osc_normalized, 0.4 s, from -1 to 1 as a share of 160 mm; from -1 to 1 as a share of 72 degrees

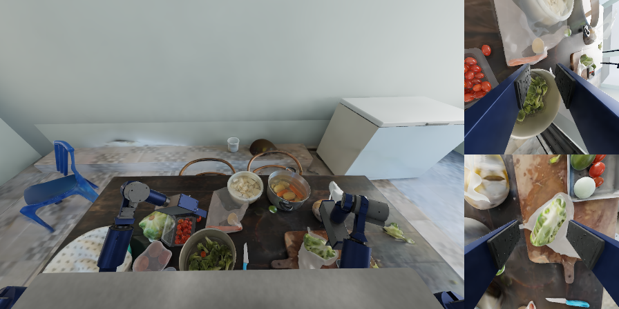R 383 -421 159, 6 -23 -97, -99 9 -8, 63. L 450 131 228, 14 -59 -79, -22 -80 56, 33. Base. Camera 115 -2 858, 76 -1 -65, -1 -100 0

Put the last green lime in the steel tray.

[0.412, 0.580, -0.053, -0.160, -0.006, 0.347, -0.47, 0.000, 0.000, 0.000, 0.000, 0.000, 0.000, 0.23, 0.000, 0.000, 0.000]
